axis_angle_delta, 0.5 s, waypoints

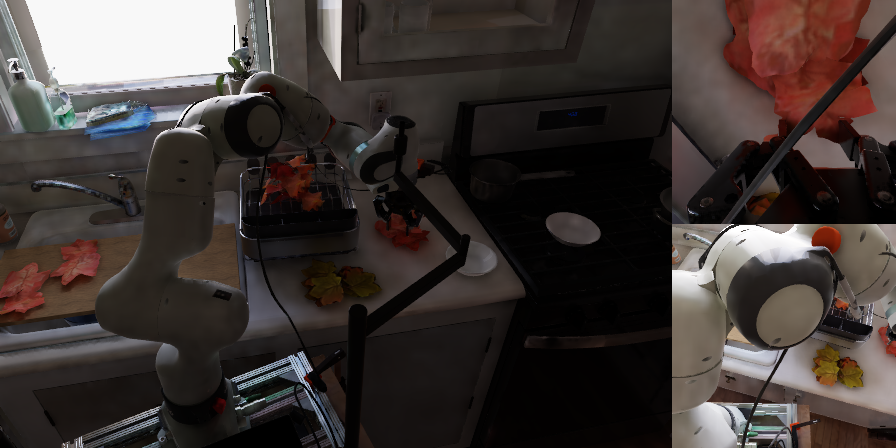R 261 -624 77, 5 -11 -99, -79 -62 3, 53. Camera -635 10 936, 71 -35 -61, -44 -90 1

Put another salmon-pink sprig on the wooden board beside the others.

position: 1.9 8.5 12.5; rotation: 0.01 0.05 1.00 25.7; gripper: 4.1
